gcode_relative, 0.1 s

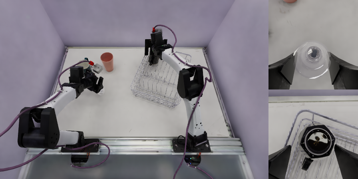R 595 -129 131, 79 -2 -61, -1 -100 2, 87. L 348 236 104, 64 -41 -65, -55 -83 -3, 62. Camera -111 12 855, 49 0 -87, 0 -100 0

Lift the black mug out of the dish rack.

T1 G91 G1 X1.9 Y0.0 Z-2.0 A0.0 B0.0 C0.0 S88.2
T2 G91 G1 X0.2 Y0.0 Z-2.6 A0.0 B0.0 C0.0 S21.2
